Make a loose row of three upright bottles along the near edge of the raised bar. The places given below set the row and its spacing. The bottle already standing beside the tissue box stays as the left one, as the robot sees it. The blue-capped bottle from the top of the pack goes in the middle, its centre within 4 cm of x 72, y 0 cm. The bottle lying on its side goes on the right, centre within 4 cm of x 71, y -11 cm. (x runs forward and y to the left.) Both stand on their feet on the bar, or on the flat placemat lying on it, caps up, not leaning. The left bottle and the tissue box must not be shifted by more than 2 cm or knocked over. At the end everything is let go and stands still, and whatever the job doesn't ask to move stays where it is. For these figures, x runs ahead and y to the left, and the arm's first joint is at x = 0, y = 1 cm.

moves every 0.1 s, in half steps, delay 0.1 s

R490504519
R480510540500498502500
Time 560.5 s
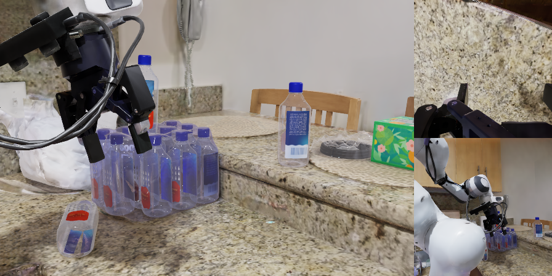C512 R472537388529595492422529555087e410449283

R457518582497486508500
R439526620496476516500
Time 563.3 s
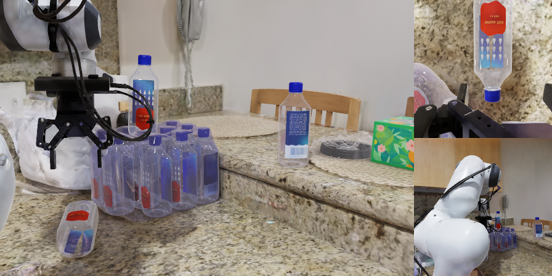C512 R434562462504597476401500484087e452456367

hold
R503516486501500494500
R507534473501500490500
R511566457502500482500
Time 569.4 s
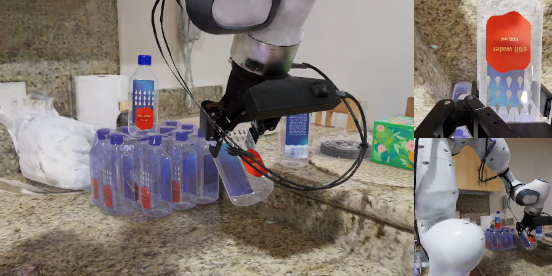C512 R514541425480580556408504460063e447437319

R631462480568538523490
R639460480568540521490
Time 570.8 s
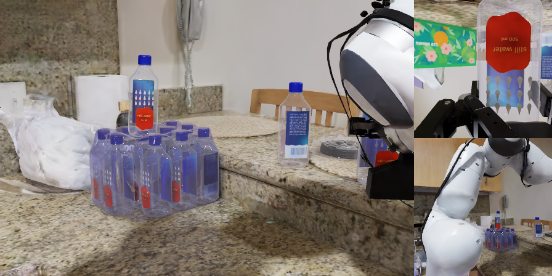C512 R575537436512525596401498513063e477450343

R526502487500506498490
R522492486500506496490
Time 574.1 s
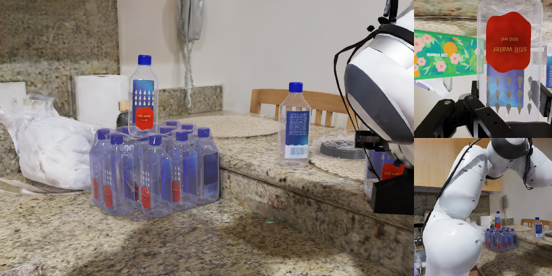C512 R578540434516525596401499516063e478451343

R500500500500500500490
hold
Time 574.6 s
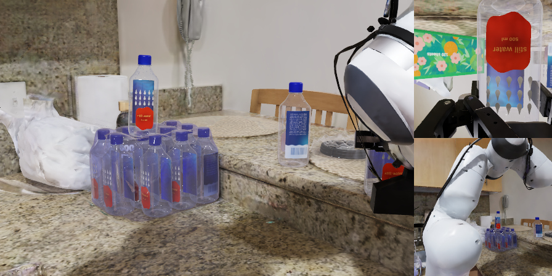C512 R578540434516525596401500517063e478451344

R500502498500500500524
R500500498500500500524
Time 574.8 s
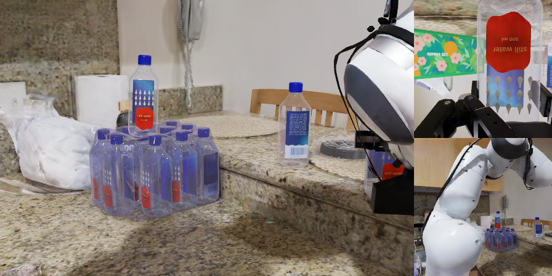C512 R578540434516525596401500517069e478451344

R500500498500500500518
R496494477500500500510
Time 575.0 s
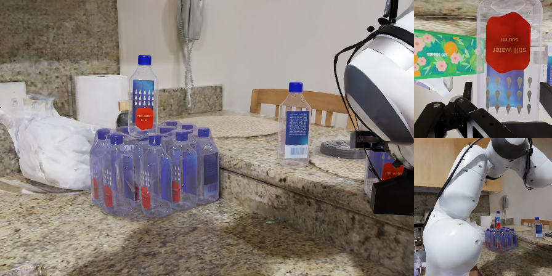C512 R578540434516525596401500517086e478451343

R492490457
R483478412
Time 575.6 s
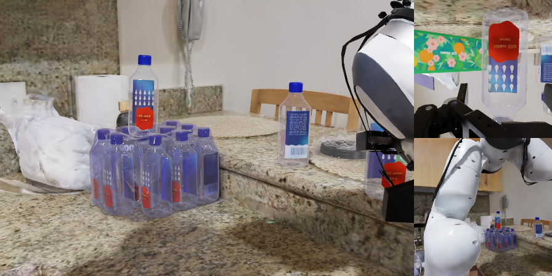C512 R574536416518527595402500519087e471445333

R333424521481494504500
R326430566465496508500
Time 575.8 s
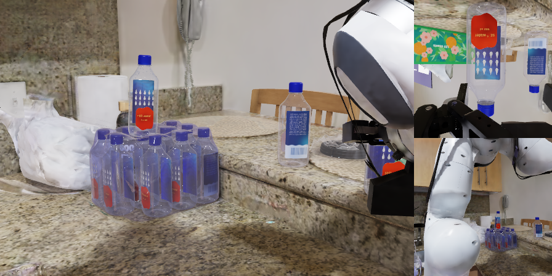C512 R564531415517530594402501518087e463440326

R326434588453496511500
R334436591447498510500
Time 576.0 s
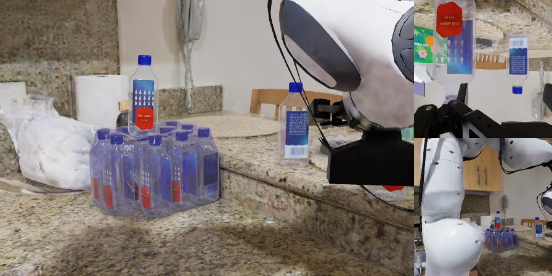C512 R550526422514541590401501515087e453438320

R348440587447500510500
R400458556465502508500
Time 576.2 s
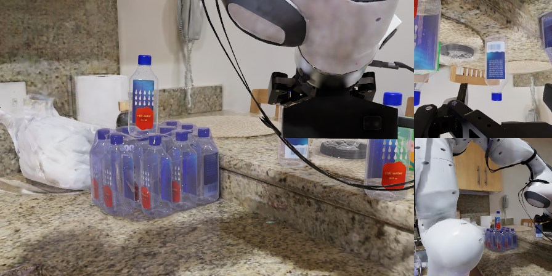C512 R537521430512554583401502513087e446437316

R412470551467504509500
R445490530475504509500
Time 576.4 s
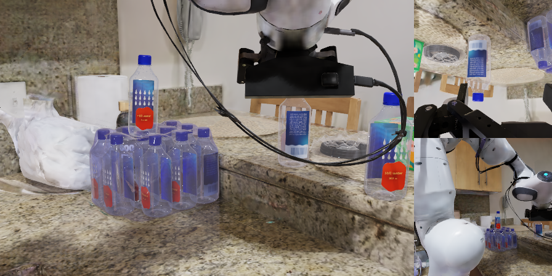C512 R529517434512561579401502513087e442436313

R433488541467504511500
R446490537473504509500
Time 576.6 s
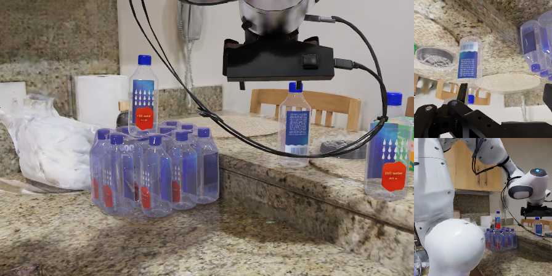C512 R524516437511567574401502512087e440436313

R422478554467506511500
R402466572463506512500
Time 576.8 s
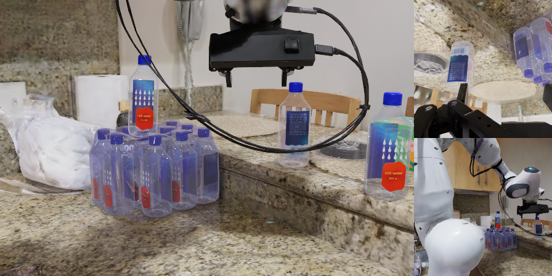C512 R518515440511573568401503512087e438436313

R378458588468504513500
R367452597477504512500
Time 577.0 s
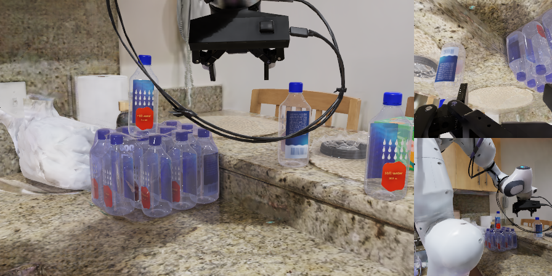C512 R509512446510578561401503512087e435437314

R367452597487504511500
R371454595491506509500
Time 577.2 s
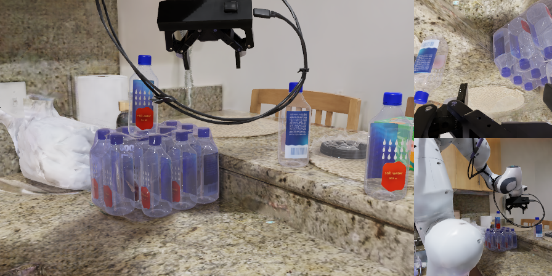C512 R497507454510580559401503512087e433437315

R376456593493506509500
R377458596493506509500
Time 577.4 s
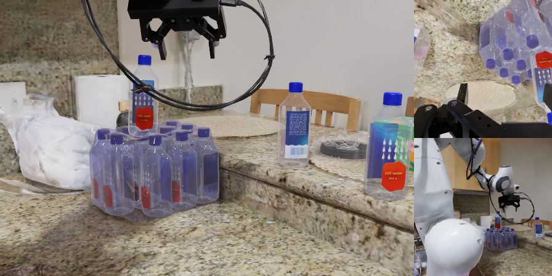C512 R486503461510580559401504512087e432437316

R392464589493504509500
R409470585493504511500
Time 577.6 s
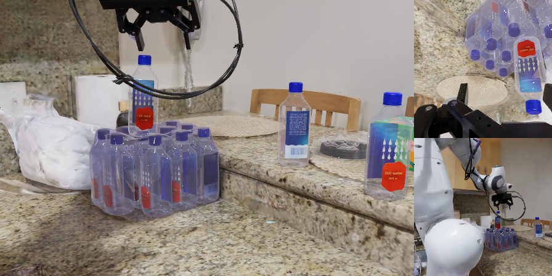C512 R475499467510580559401504512087e431437317

R438480570493504511500
R460486558493506511500
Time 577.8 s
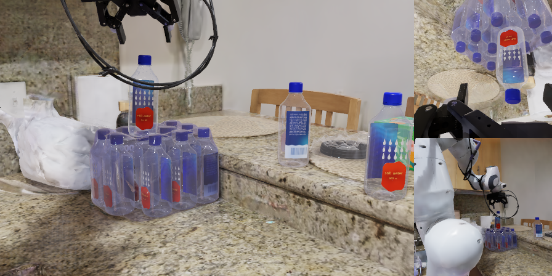C512 R467497471510580559401503512087e431437319

R487496543493506509500
R503502528493506509500
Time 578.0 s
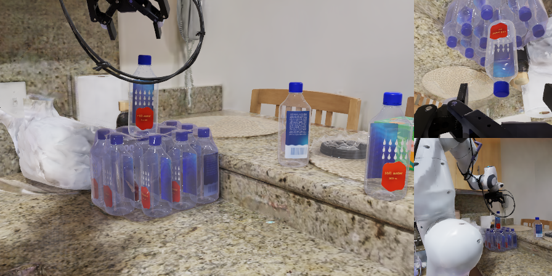C512 R464496474510580559401503512087e432437321

R512506519493504509500
R515506514493504507500
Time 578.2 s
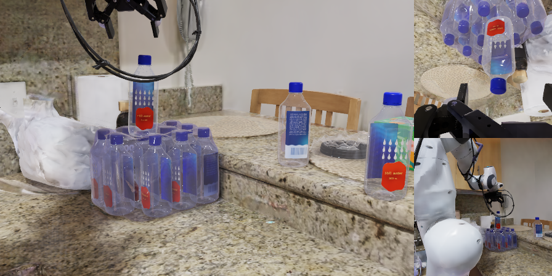C512 R464496475509580559401503512087e432437321

R513506511493504507500
R511506511493504507500
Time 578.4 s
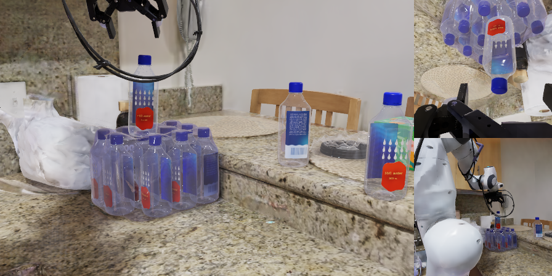C512 R464496475509581559401502513087e433437322

R509506511493504507500
R507504511495502506500
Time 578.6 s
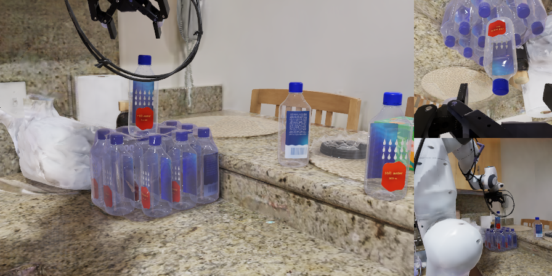C512 R465496476509582557401501514087e434437323

R503502506
hold
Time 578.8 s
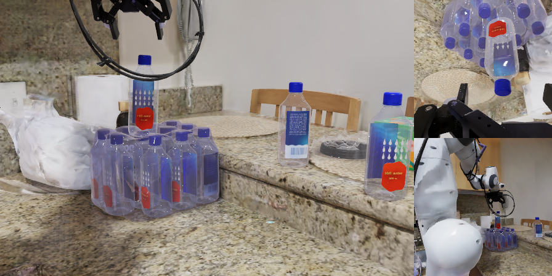C512 R466496477508582556401500514087e435437324

hold
R496498496
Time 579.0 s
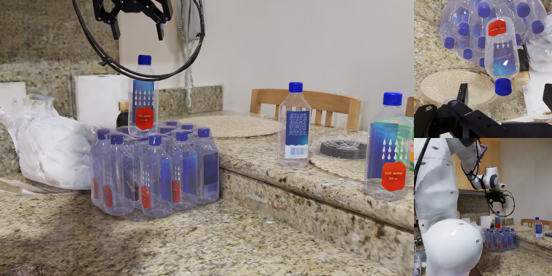C512 R466496477507582556401499514087e435437325

R496498496
R496500496
R496500496
R496500496
R497500494
R499500494
R499500494
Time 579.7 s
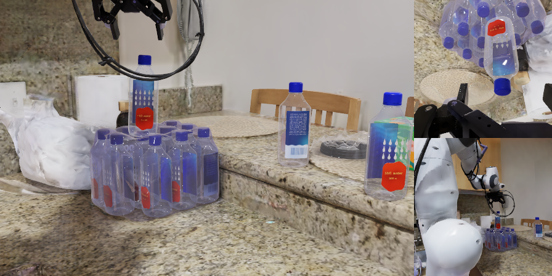C512 R465496477507582556401499514087e435437325

R501500494
R501502494
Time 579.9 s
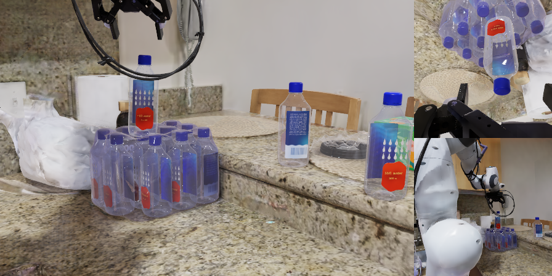C512 R465496477507582556401499514087e435437325

R501502494
R500502496
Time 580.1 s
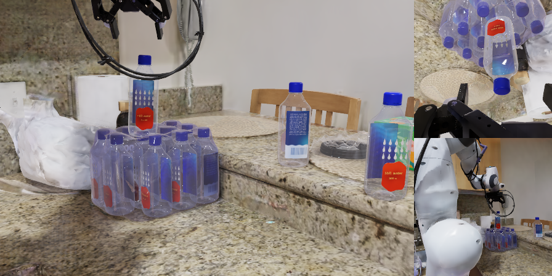C512 R465496477507582556401500514087e435437325

hold
hold
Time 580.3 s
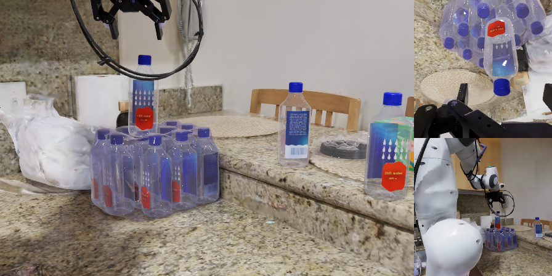C512 R465496476508582556401500514087e435437324

hold
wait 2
R502510516502500500473
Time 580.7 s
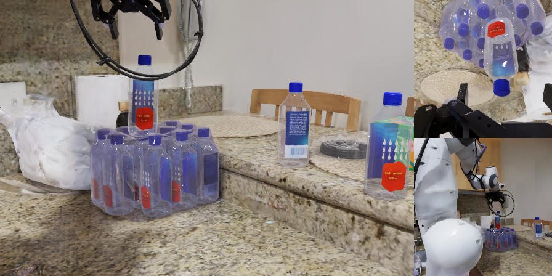C512 R465496476508583556401500514087e435437324

R503518532502500500473
R502534559502500500475
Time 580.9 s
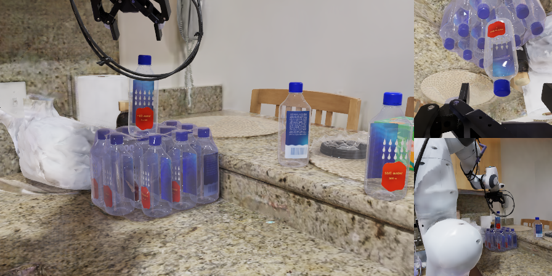C512 R465497476508583556401500514075e435437325

R501546587502500500485
R499552606504498500494
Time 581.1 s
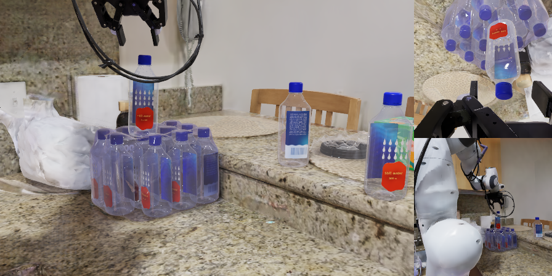C512 R465500478510583555401502515059e437437327

R500552619506496503500
R503542609506496505500
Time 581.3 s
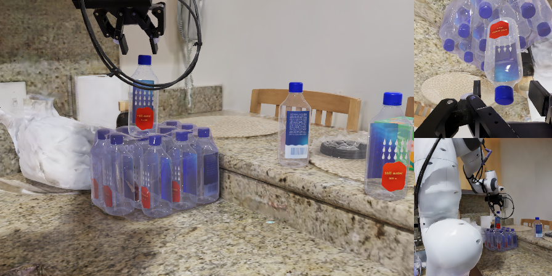C512 R465504484511583554401503515059e441438332

R504532597505496507500
R500516574505498507500
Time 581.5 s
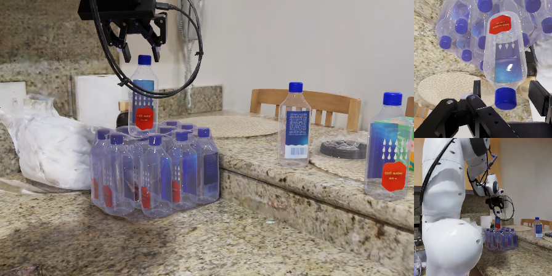C512 R466508489510583554401503515059e445440337

R496502556508498505500
R494496542508498505500
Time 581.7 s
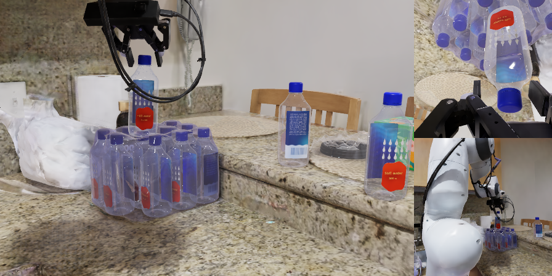C512 R466509492510583555401502515059e447441340

R493492531506498503500
R493494527506498503500
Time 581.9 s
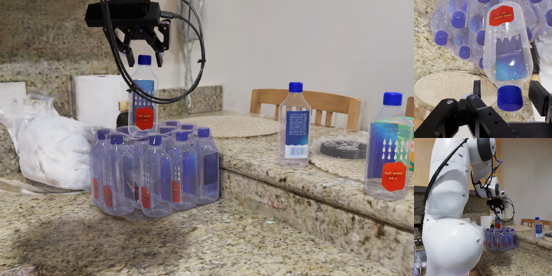C512 R466509493509583555401501515059e448441341

R495496526
R495498524
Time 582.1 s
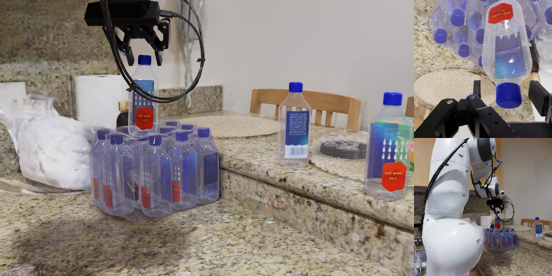C512 R466508494509582556401501515059e448441341

R498502518
R501502510
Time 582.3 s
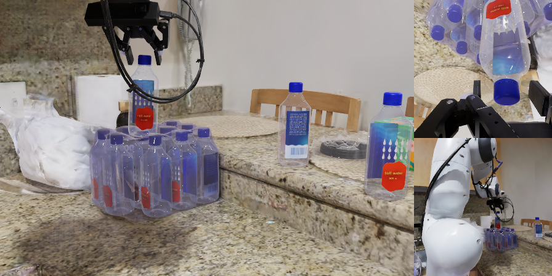C512 R465508495508582557401500514059e449442342

R502500504
hold
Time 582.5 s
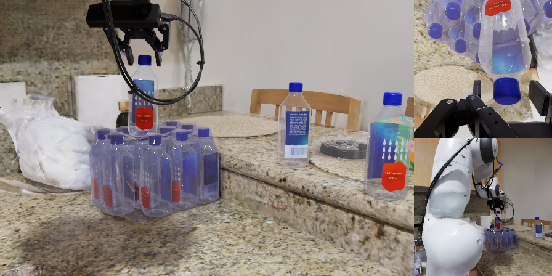C512 R466508496508582557401500514059e450442343

R500498496
R500498496
